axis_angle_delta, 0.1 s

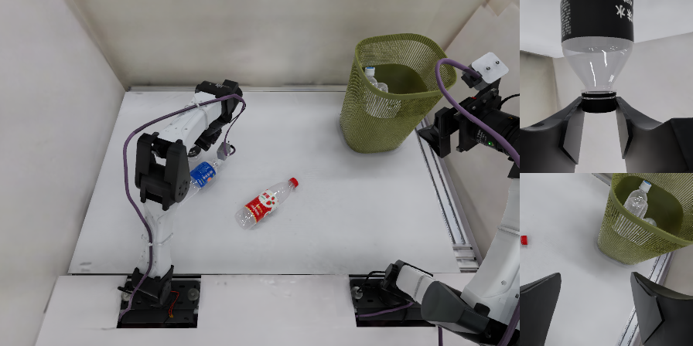R 269 -317 394, 83 36 -42, 49 -84 24, 72. L 454 271 139, 20 58 -79, -92 38 6, 31. Camera -110 41 852, 50 0 -87, -1 -100 0

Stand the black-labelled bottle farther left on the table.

right position: 0.0 0.0 0.0; gripper: 7.3
left position: 1.0 0.3 -0.3; rotation: -0.14 -0.99 0.01 3.6; gripper: 0.0
